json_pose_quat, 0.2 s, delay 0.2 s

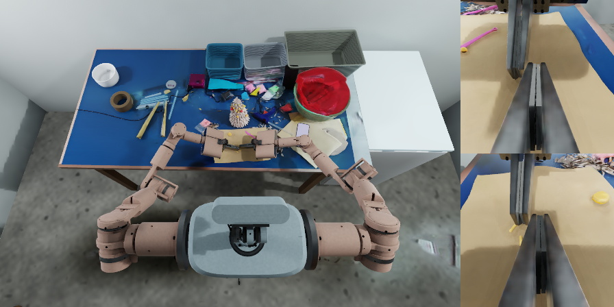R 483 -11 23, 9 91 -41, 100 -9 1, 0. L 469 21 26, -8 -91 -41, -100 9 0, 0. Camera -28 33 1186, 37 2 -93, 0 -100 -2
{"right": {"position": [0.483, -0.011, 0.023], "rotation": [0.362, -0.619, -0.569, -0.404], "gripper": 0.000}, "left": {"position": [0.469, 0.021, 0.026], "rotation": [0.401, 0.568, -0.619, 0.366], "gripper": 0.000}}

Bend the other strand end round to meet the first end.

{"right": {"position": [0.482, -0.011, 0.021], "rotation": [0.363, -0.618, -0.569, -0.404]}, "left": {"position": [0.468, 0.017, 0.027], "rotation": [0.405, 0.564, -0.619, 0.367]}}
